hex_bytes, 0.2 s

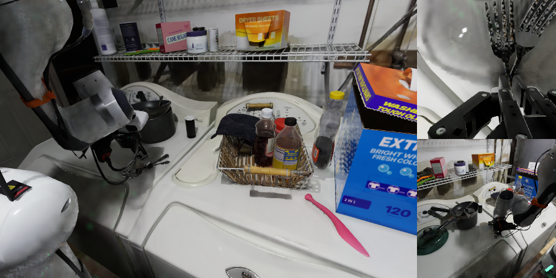R -246 444 599, 21 96 16, -57 -1 82, 9. Camera 452, -4 51 86, 100 7 0

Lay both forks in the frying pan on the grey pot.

7C28096D8800800800FFF
